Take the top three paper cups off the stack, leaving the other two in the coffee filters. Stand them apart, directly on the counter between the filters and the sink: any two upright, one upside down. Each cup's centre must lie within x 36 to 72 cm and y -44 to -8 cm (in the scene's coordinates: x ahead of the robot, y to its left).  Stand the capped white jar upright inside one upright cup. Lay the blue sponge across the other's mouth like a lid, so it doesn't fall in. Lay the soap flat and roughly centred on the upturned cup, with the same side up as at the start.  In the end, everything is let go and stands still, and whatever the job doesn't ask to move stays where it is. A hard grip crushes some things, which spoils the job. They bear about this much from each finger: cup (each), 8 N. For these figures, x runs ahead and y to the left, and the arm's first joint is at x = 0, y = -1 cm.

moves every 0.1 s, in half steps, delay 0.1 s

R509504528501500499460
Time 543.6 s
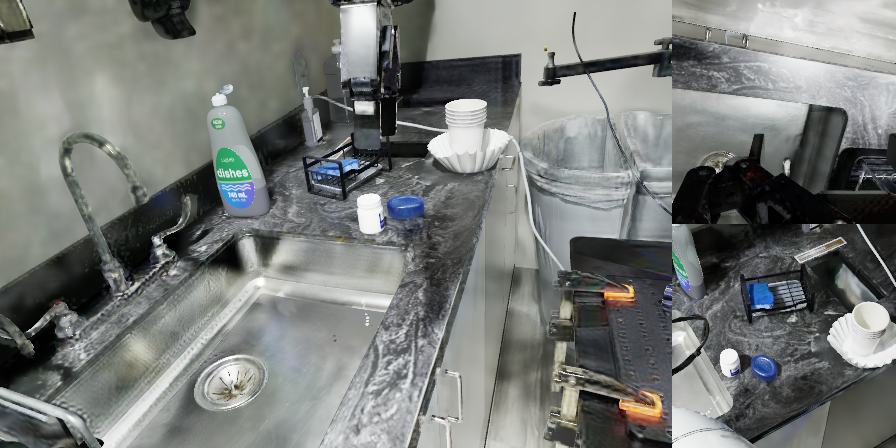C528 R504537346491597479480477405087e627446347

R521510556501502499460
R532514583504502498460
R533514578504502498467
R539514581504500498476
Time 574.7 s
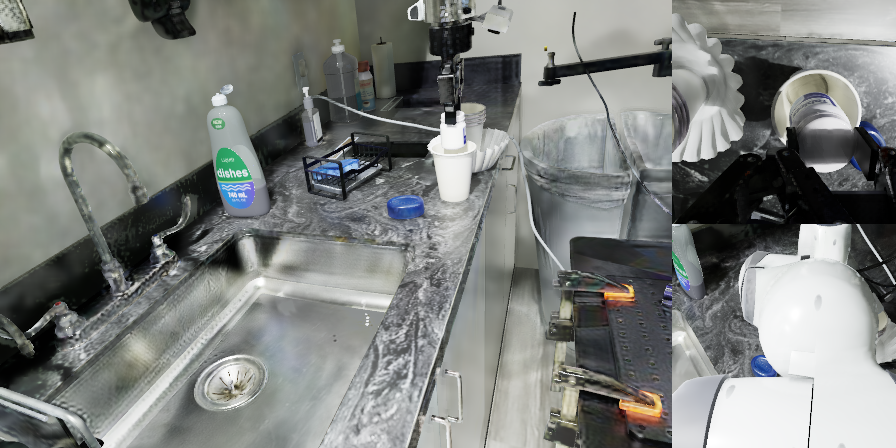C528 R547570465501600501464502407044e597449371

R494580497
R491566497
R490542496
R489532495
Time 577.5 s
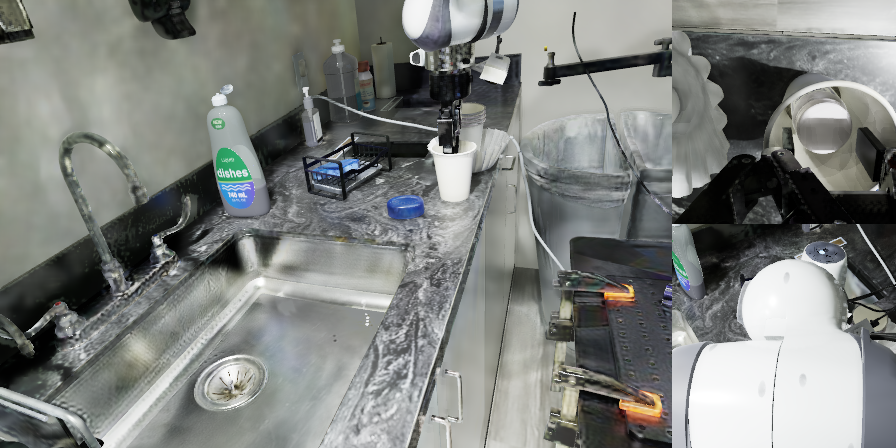C528 R545586467499600500464500407050e588454378

R544386567498502496492
R549422576498502493492
R552456582497500492493
R537482560497500492500
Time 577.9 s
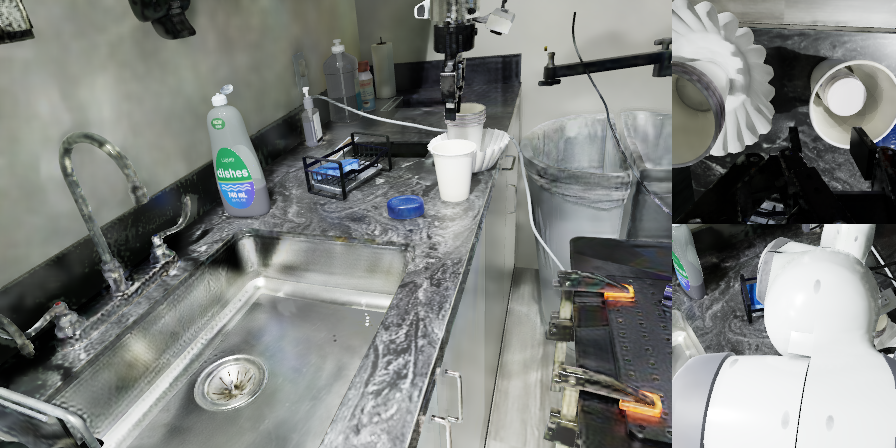C528 R550568476496600501463500407042e594451376

R535498565497498492500
R530504573497498492500
R531506581496500493500
R526506571496500493500
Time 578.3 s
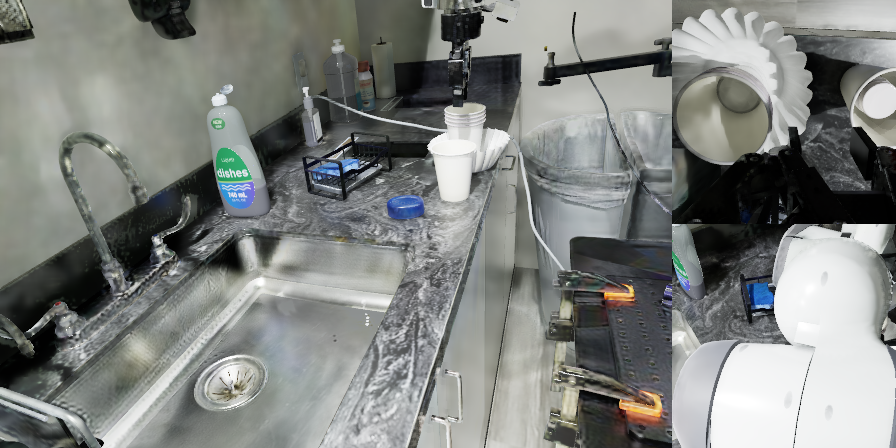C528 R555566485498600502464501407042e593453380

R523510563496500493500
R519514556496500493500
R516514550494500495500
R514514543496500496500
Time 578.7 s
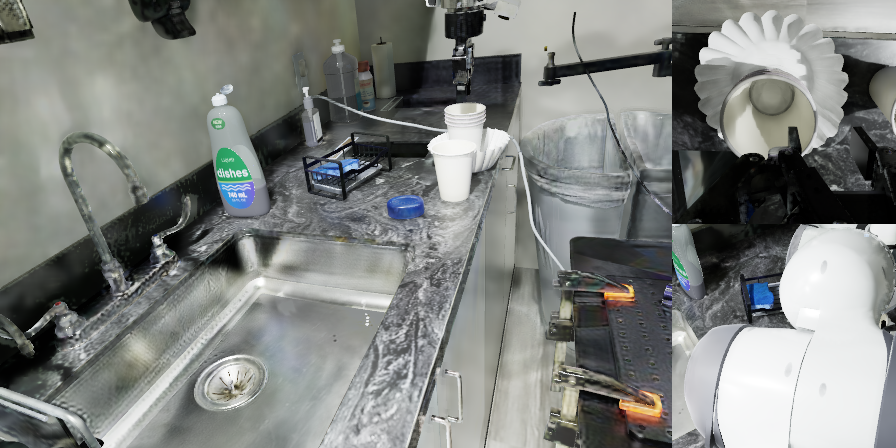C528 R559566494498600502463501407042e589457385

R512512536496500496500
R508510529496500496500
R506508525496500496500
R506508522496498496500
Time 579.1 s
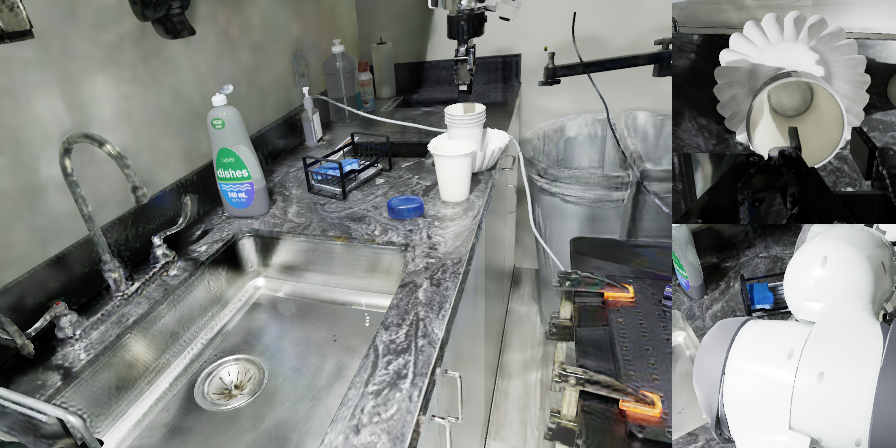C528 R561567500499600502463501407042e588459389

R505508521496498496500
R506510520496500496500
R503508514
R500508508
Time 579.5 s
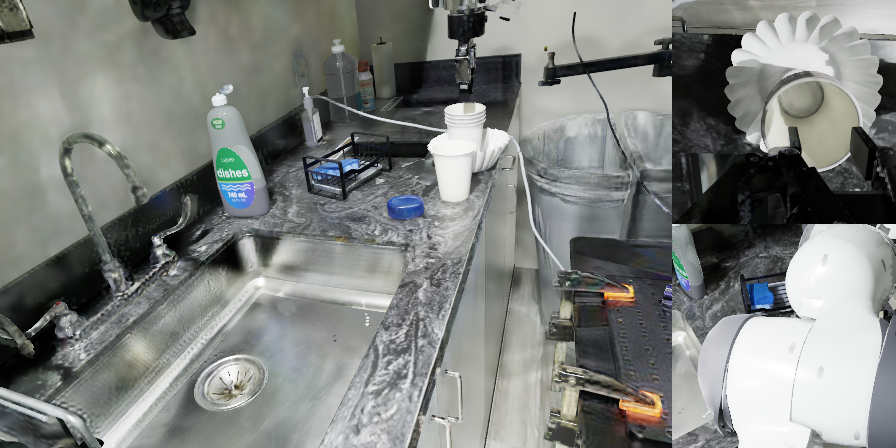C528 R562568502499600502463501407042e587461391

R499506504
R497504503
R497504503
R500504503
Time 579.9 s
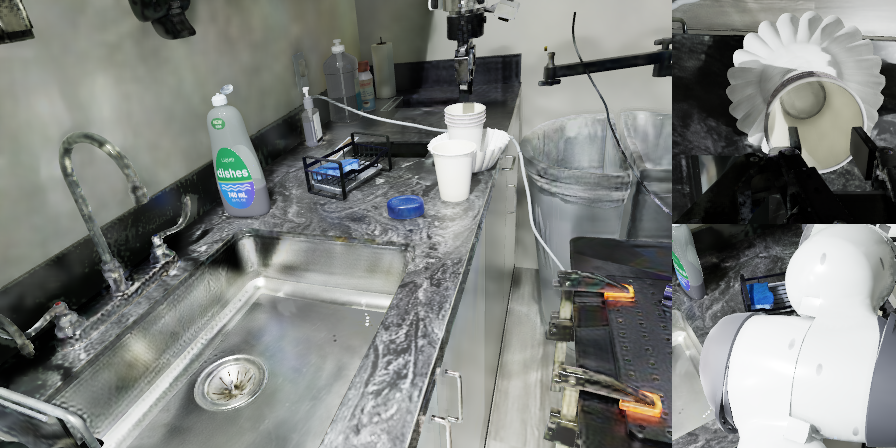C528 R562568503500600501464501407042e586462392

hold
hold
hold
hold
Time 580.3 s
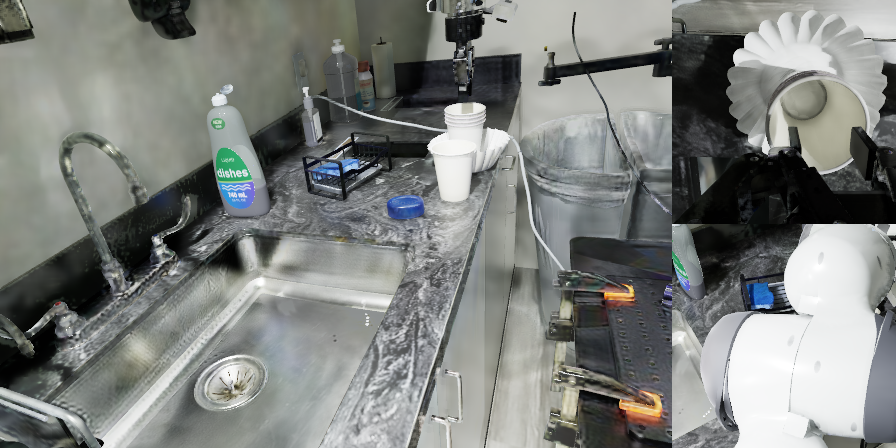C528 R562569503501600500464500407042e585463393

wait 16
R497518497
R497538497
R497552500
R497560506
R498550511
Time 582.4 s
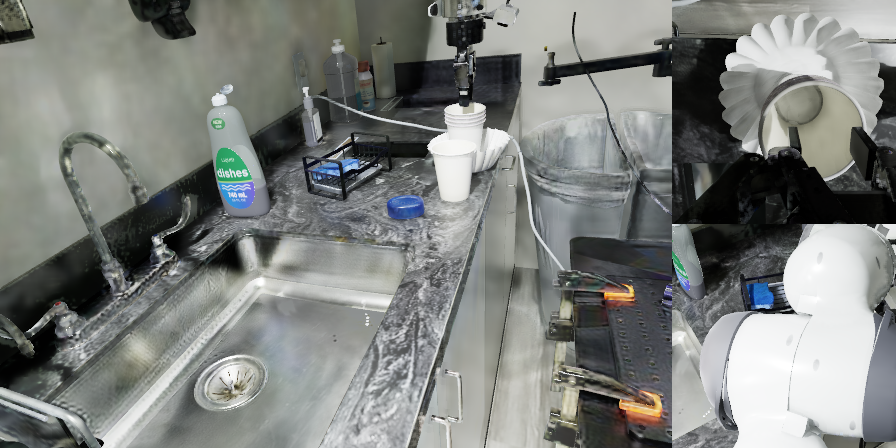C528 R562572502500600498463499407042e585463393

R496546513
R496540513
R496530513
R496530513504498501513
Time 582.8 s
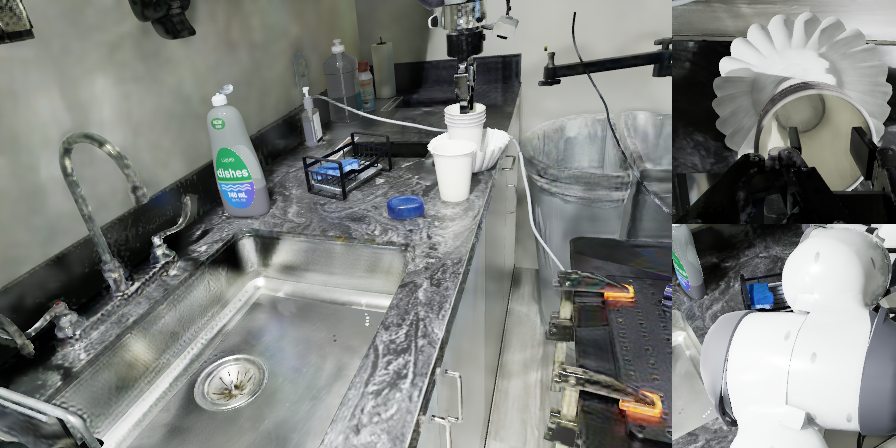C528 R562577502501600498463499407042e583465394

R496530513504498501513
R496528513504498501511
R498530514
R498532514
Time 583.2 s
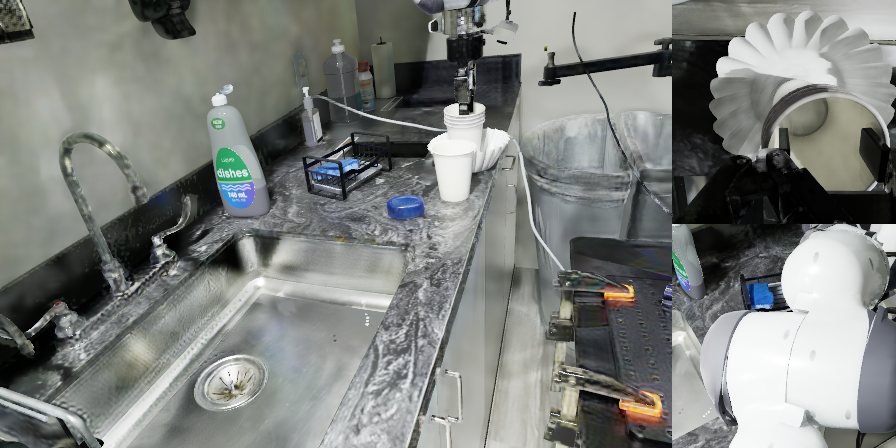C528 R562579502501600498463499407055e583465395

R498534514
R498530514
R498526514
R499522513
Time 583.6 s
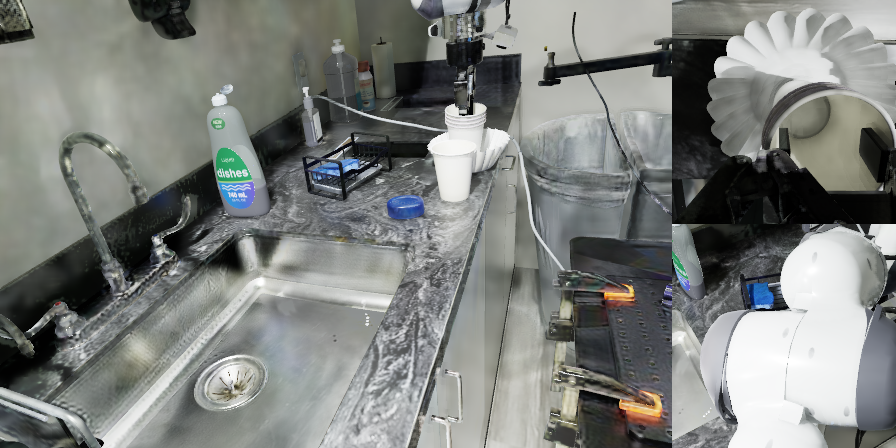C528 R562581502501600499463499407055e582466395

R499520513
R500518511
R502516507
R502514504
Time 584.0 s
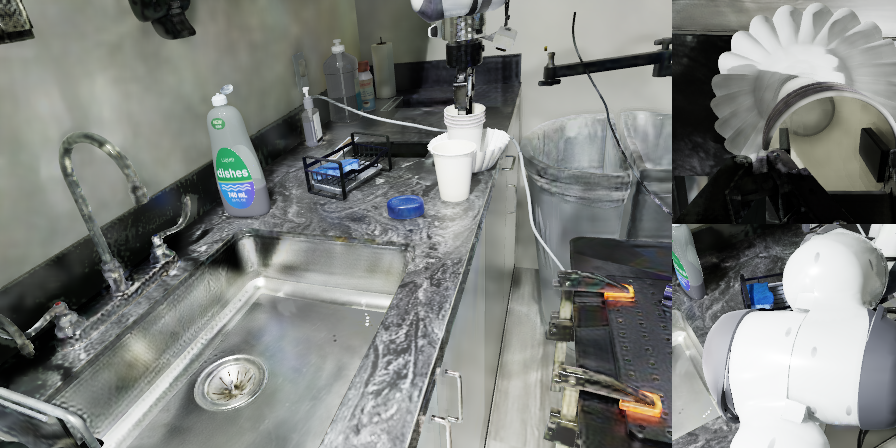C528 R562582503500600500463500407054e582466396

R501514501
R501514501
R501488499
R501460496
R501414496
R501366496
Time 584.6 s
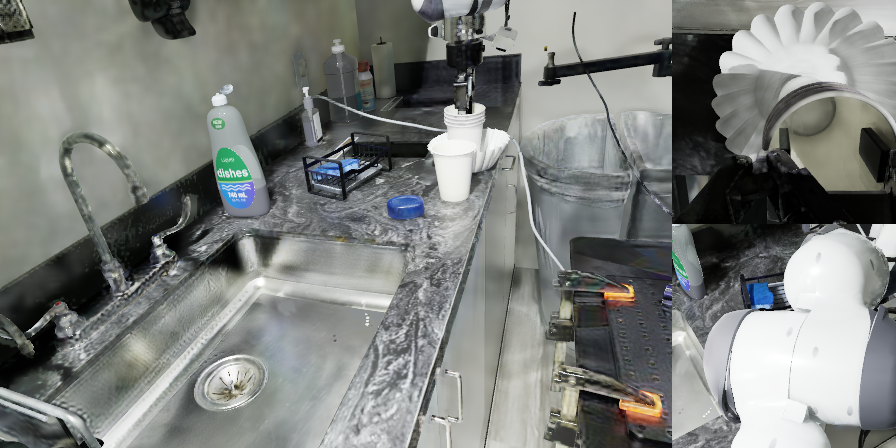C528 R561581503500600501463500407054e583466395

R504330493497502497500
R510360490
R511360488498506496500
R485386481498506493500
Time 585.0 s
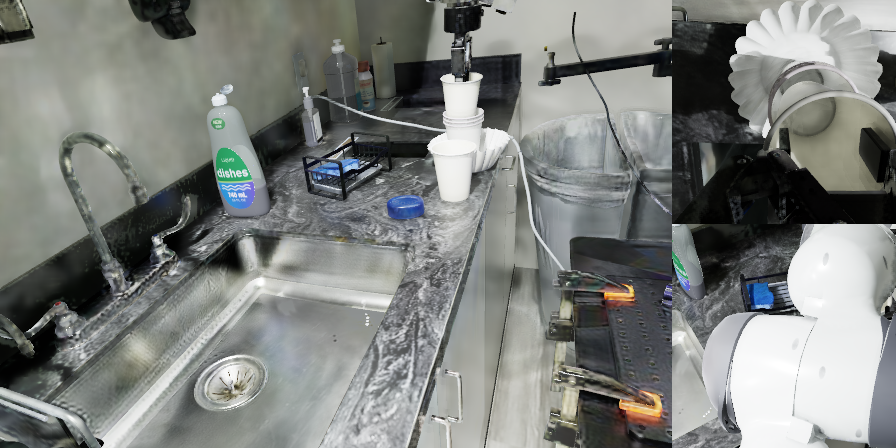C528 R560563504497600501464499407054e587461391

R457400476497506492500
R431436471498506490500
R421470470498506490500
R418496470498506490500
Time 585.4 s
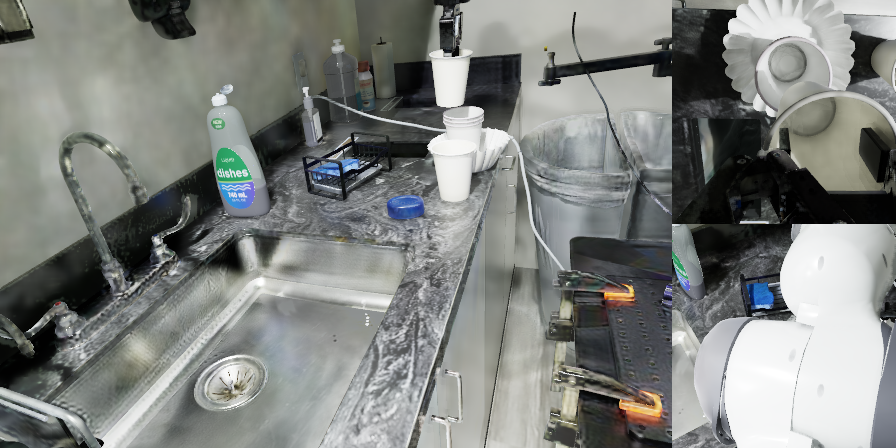C528 R553551502496600500464499407054e588459388

R444502478498506490500
R446506485500506489500
R442506489501508490500
R429508488501508490500
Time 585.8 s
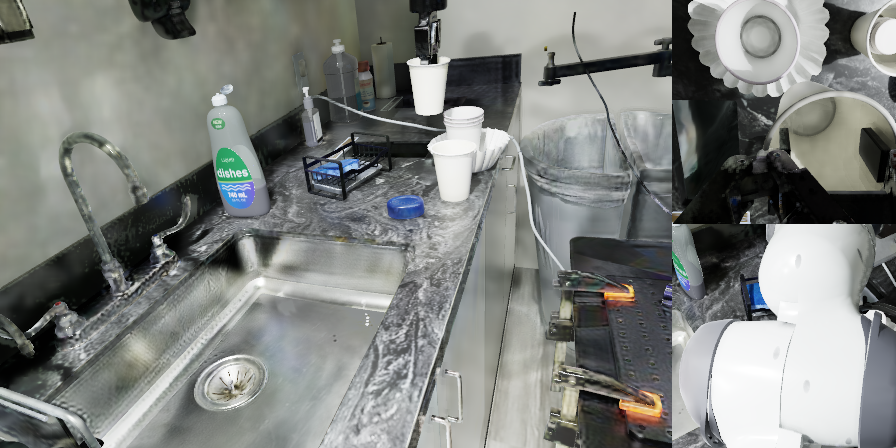C528 R541553497496600499463498407054e584460387

R442504492503506491500
R447522495503506491500
R453540497503506491500
R456550500504506493500
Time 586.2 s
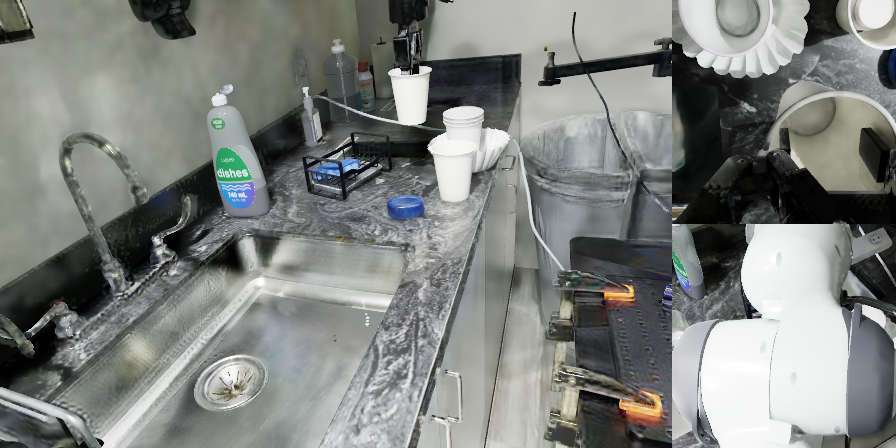C528 R531556494498600498462497407054e580462388

R468566502503508494500
R480576506503508494500
R492584506503508497500
R499564504503506497500
